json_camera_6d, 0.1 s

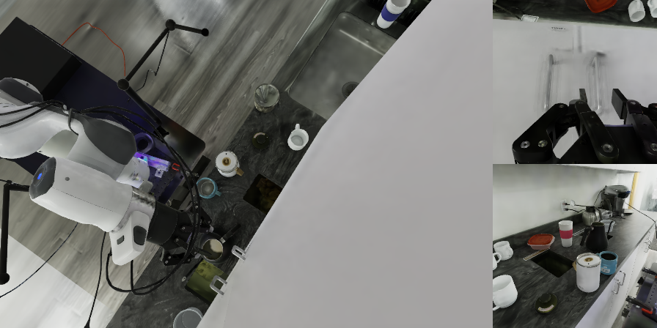R -78 174 659, 68 45 58, 46 -88 14, 38. Camera 1327, -1 -16 -99
{"arm": {"position": [-0.078, 0.174, 0.659], "rotation": [-0.568, -0.176, 0.804, 0.464, -0.875, 0.137], "gripper": 0.038}}

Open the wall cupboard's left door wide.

{"arm": {"position": [-0.043, 0.186, 0.688], "rotation": [-0.562, -0.175, 0.808, 0.468, -0.873, 0.137], "gripper": 0.038}}
